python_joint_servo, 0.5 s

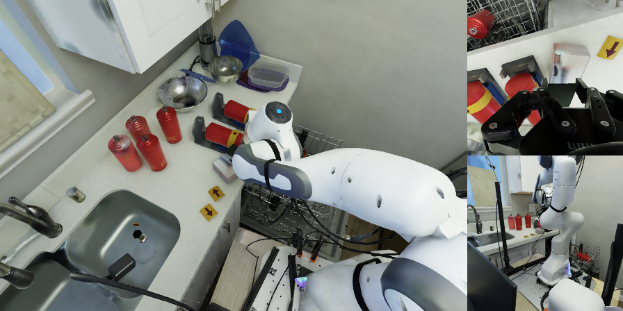R joints 42 -17 17 -146 14 150 -24, 444 -263 152, 32 -14 -94, 30 95 -4, 46. Camera 249 197 878, 25 -50 -83, -89 -45 0
arm.servo_j([0.741, -0.299, 0.291, -2.547, 0.244, 2.626, -0.414])
arm.gripper.move(0.046)

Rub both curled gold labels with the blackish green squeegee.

arm.servo_j([0.667, 0.036, 0.271, -2.051, 0.011, 2.204, -0.525])
arm.gripper.move(0.030)
